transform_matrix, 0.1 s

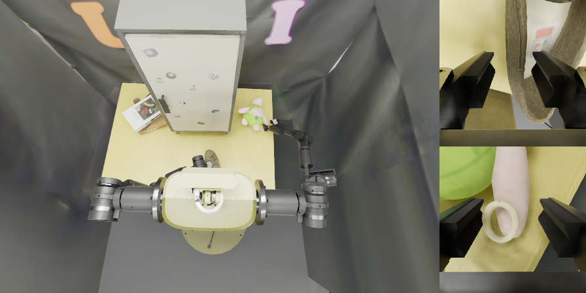R 585 -380 34, 55 34 -77, 52 -85 0, 53. L 189 15 69, -7 -18 -98, 41 -90 14, 37. Camera -47 -27 1421, 31 -1 -95, 2 -100 1
right matrix: 0.656 0.522 0.545 0.585 0.399 -0.853 0.336 -0.380 0.641 -0.003 -0.768 0.034; gripper: 0.053
left matrix: 0.908 0.413 -0.069 0.189 0.396 -0.901 -0.180 0.015 -0.136 0.136 -0.981 0.069; gripper: 0.037

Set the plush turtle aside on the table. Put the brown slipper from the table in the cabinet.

right matrix: 0.656 0.522 0.546 0.590 0.398 -0.853 0.338 -0.376 0.642 -0.004 -0.767 0.027; gripper: 0.054
left matrix: 0.906 0.417 -0.071 0.188 0.399 -0.898 -0.186 0.012 -0.141 0.140 -0.980 0.060; gripper: 0.039
